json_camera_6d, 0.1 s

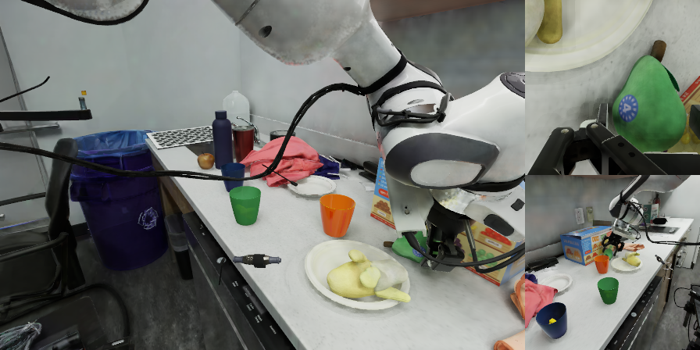R 316 139 525, 10 66 74, 16 -75 65, 77. Camera 357, -1 -93 -37
{"arm": {"position": [0.316, 0.139, 0.525], "rotation": [-0.982, -0.056, 0.180, 0.161, -0.746, 0.646], "gripper": 0.077}}

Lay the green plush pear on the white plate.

{"arm": {"position": [0.316, 0.139, 0.525], "rotation": [-0.982, -0.056, 0.180, 0.161, -0.746, 0.646], "gripper": 0.037}}
